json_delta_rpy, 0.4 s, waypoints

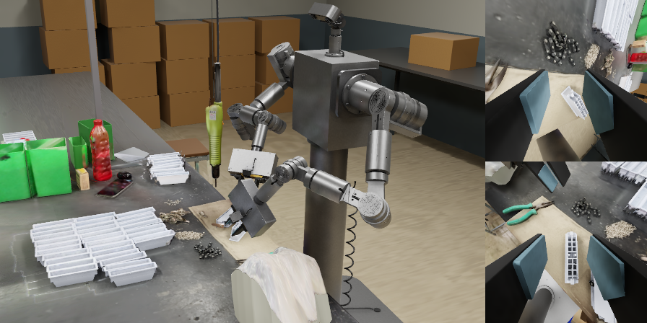R 361 104 142, 42 48 -77, 75 -66 -1, 42. L 449 238 102, 33 -54 -77, 23 -75 62, 34. Camera 942 1678 871, -32 -88 -34, -94 34 0

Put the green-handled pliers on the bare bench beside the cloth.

{"right": {"position": {"x": 0.7, "y": -1.3, "z": -2.4}, "rotation": {"roll": -0.3, "pitch": -0.1, "yaw": -0.4}}, "left": {"position": {"x": -29.2, "y": 28.4, "z": 10.8}, "rotation": {"roll": 13.4, "pitch": 5.1, "yaw": -11.6}}}
